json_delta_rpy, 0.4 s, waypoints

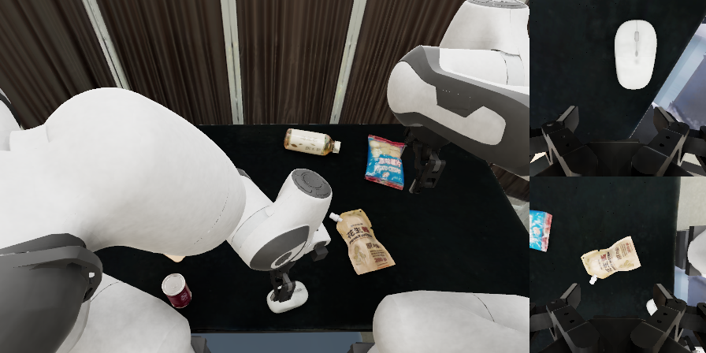R 320 -258 313, -3 1 -100, -100 4 3, 85. L 172 29 100, -9 21 -97, -91 -41 0, 85. Camera -123 20 825, 64 3 -77, 4 -100 0

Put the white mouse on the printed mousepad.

{"left": {"position": {"x": -3.0, "y": -50.2, "z": -7.4}, "rotation": {"roll": -12.4, "pitch": -5.0, "yaw": 0.9}}}
